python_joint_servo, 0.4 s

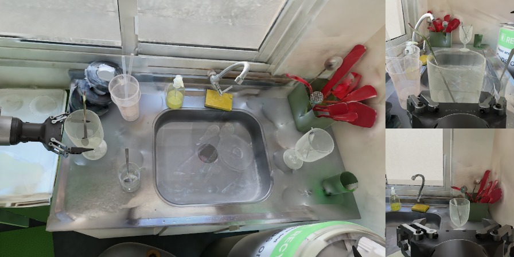R joints -122 53 120 120 65 -34 -55, 303 -453 273, 89 37 -27, 38 -92 1, 103. L joints 130 -15 -92 -103 -65 0 64, 389 299 135, 40 -85 -34, -91 -42 0, 85. Camera 142 59 863, 45 -4 -89, 26 -95 18
right.servo_j([-2.131, 0.928, 2.099, 2.091, 1.138, -0.587, -0.953])
right.gripper.move(0.103)
left.servo_j([2.271, -0.257, -1.605, -1.792, -1.138, 0.007, 1.113])
left.gripper.move(0.085)

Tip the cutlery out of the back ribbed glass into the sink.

left.servo_j([2.237, -0.244, -1.678, -1.831, -1.144, 0.100, 1.112])
left.gripper.move(0.065)
